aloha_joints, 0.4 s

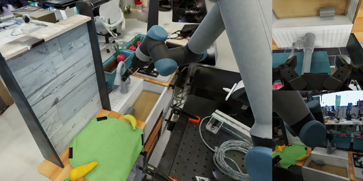R joints -218 -45 106 -176 -72 146, 662 -257 148, 51 -1 -86, 0 100 -1, 85. Camera 259 379 663, 38 -67 -63, -87 -49 0
[-3.812, -0.783, 1.855, -3.077, -1.254, 2.542, 1.00]

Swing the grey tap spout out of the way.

[-3.804, -0.777, 1.852, -3.076, -1.258, 2.549, 1.00]
